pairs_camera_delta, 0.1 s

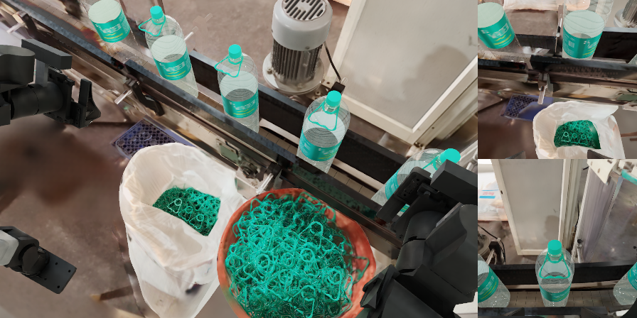R 288 79 509, 55 -47 69, 81 51 -29, 69. L -356 -114 751, 32 -31 89, 90 40 -18, 73. Camera 847, 0 -45 -89

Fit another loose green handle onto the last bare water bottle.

done
